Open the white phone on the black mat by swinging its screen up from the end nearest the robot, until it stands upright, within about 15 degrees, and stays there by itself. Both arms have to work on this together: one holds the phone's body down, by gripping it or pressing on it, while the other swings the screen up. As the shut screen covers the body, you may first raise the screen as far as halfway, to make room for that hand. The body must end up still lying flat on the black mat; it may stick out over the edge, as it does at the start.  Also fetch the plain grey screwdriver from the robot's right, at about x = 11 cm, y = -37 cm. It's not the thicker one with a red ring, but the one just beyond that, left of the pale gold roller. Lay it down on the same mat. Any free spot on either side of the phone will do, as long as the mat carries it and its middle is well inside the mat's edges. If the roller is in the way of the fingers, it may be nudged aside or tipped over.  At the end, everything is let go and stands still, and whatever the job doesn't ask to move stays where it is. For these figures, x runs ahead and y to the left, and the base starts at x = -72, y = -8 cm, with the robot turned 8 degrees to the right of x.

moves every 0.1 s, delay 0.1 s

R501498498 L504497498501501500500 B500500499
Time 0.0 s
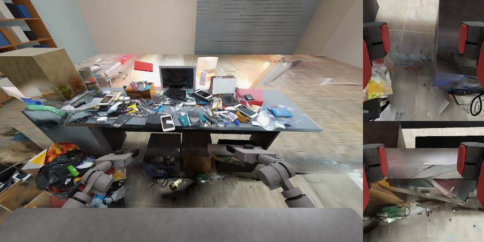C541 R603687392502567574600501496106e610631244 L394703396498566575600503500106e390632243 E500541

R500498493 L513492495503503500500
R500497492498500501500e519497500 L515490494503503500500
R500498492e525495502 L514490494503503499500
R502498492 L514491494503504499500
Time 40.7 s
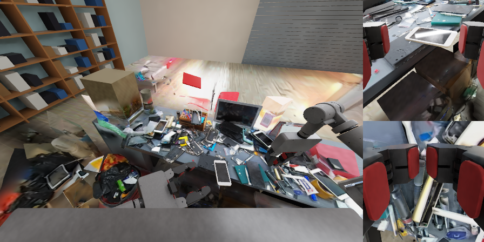C541 R646684354501600507600499502033e658592281 L525659320582533548543521412106e373636236 E500541

R500500500500500500505
hold
R500500500500500500508
hold
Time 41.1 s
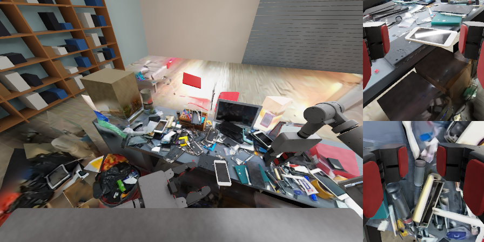C541 R646684354501600507600499502051e658592281 L525659320582533548543521412106e373636236 E500541

hold
R500500500500500500508
hold
hold
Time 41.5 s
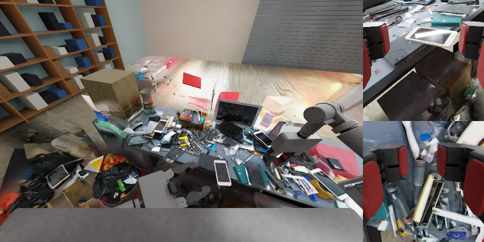C541 R646684354501600507600499502042e658592281 L525659320582533548543521412106e373636236 E500541

R500500500500500500508
hold
hold
R500500500500500500509
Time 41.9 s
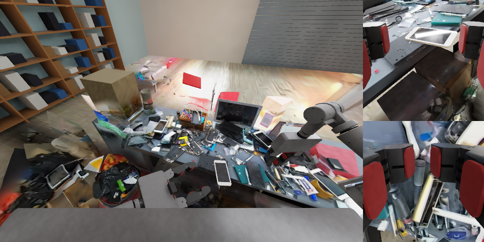C541 R646684354501600507600499502042e658592281 L525659320582533548543521412106e373636236 E500541

hold
hold
R500499500500500500510
hold
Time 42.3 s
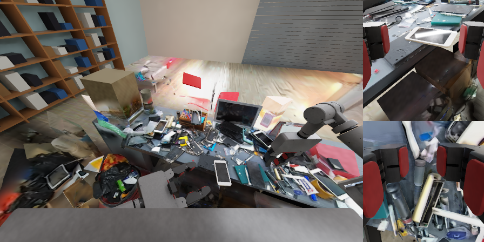C541 R646684354501600507600499502051e658592281 L525659320582533548543521412106e373636236 E500541

hold
R500500500500500500510
R500500500500500500505
hold
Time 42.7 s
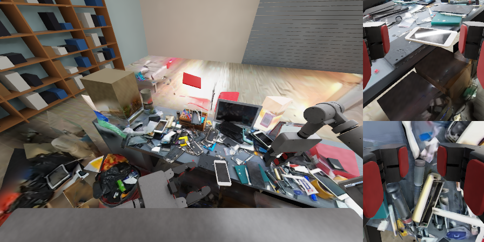C541 R646684354501600507600499502042e658592281 L525659320582533548543521412106e373636236 E500541

R500500500500500500510
hold
hold
R500500500500500500514
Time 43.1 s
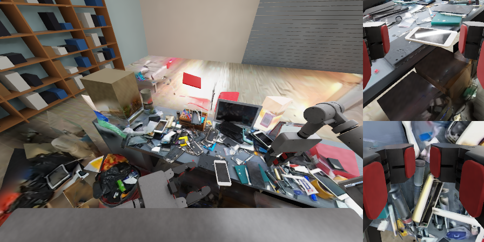C541 R646684354501600507600499502042e658592281 L525659320582533548543521412106e373636236 E500541

hold
hold
R500500500500500500517
hold
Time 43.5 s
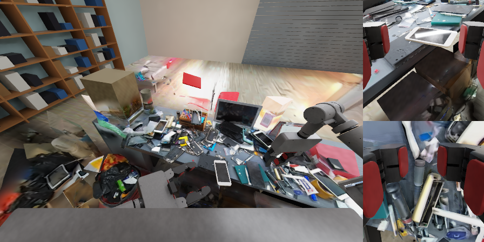C541 R646684354501600507600499502049e658592281 L525659320582533548543521412106e373636236 E500541

hold
R500499500500500500513
hold
R500500500500500500505
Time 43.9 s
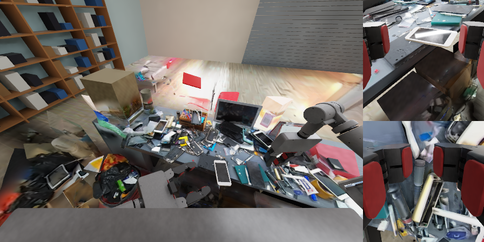C541 R646684354501600507600499502041e658592281 L525659320582533548543521412106e373636236 E500541

R500500500500500500509
hold
R500500500500500500508
R500500500500500500505
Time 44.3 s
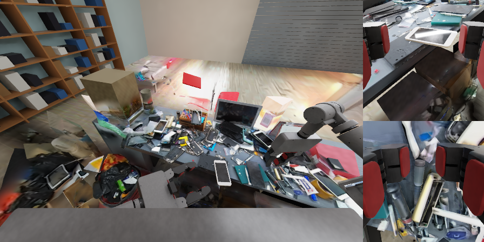C541 R646684354501600507600499502050e658592281 L525659320582533548543521412106e373636236 E500541

hold
R500500500500500500511
hold
hold
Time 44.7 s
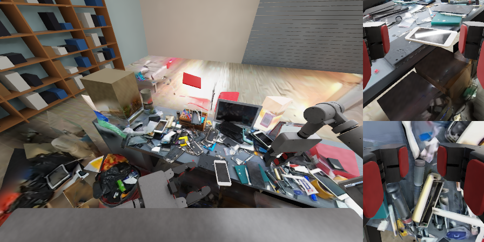C541 R646684354501600507600499502052e658592281 L525659320582533548543521412106e373636236 E500541

R500500500500500500511
R499501500500502500500
R497502500500504500500
R497503499500504500510
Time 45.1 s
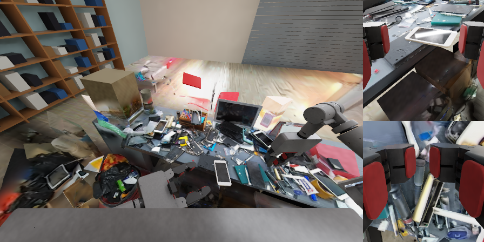C541 R646685354501600507600499500041e658593281 L525659320582533548543521412106e373636236 E500541

R498502500
R499502500
R499503500500501500509
R499503500500501500494
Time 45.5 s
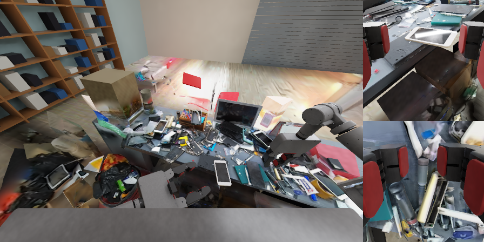C541 R645686353501600507600500498048e657593281 L525659320582533548543521412106e373636236 E500541

R499503500
R499503500500500500512
R500503500500500500493
R500503500
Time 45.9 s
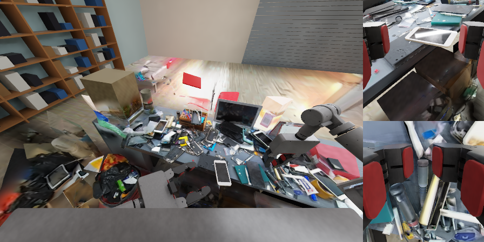C541 R644687353501600507600500497031e657594281 L525659320582533548543521412106e373636236 E500541

R500503500500501500519
R500502500
R500502500
R500502500500500500511
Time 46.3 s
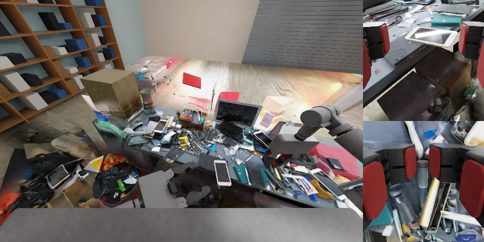C541 R644688354501600507600500497034e657594281 L525659320582533548543521412106e373636236 E500541

hold
R500501500
R500502500500500500509
R500502500e503496498
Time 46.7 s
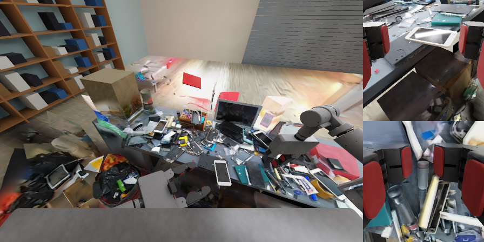C541 R645688354501600507600499497038e657594280 L525659320582533548543521412106e373636236 E500541

R499502500e503496498
R499502501
R500500500
R500500500
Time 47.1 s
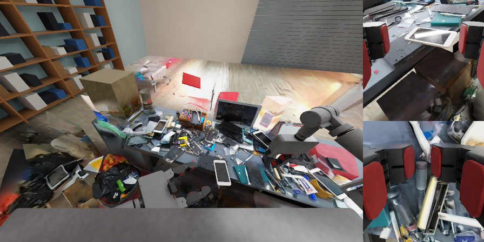C541 R645688354501600508600499497034e658593280 L525659320582533548543521412106e373636236 E500541

R500500500
R499499500
R499499499
hold
R500499498
R500498497
R499499496
